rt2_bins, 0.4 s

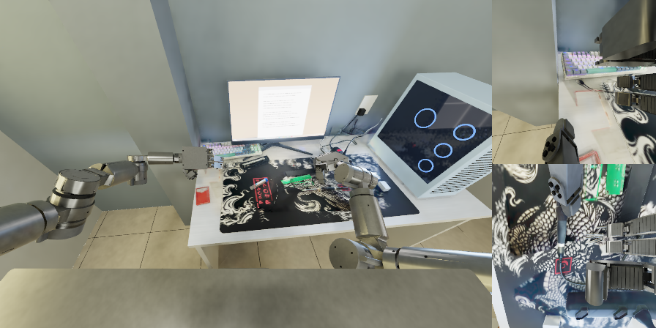R 586 -396 36, -26 -10 -96, -89 42 20, 61, tips -59 -58 142, -77 -129 142, -52 -146 140, -6 -90 64. L 613 196 75, 38 22 -90, 57 -82 4, 94, tips -60 62 142, -80 167 130, -58 193 128, -11 105 32. Base. Camera 57 -1 686, 69 -1 -72, 0 -100 1

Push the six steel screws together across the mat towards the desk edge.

0 127 121 128 134 134 140 129 128 128 128 128 128 128 128 128 128 128 128 128 128 128 128 128 128 128 66 128 128 128 128 128 128 128 128 128 128 128 128 128 128 128
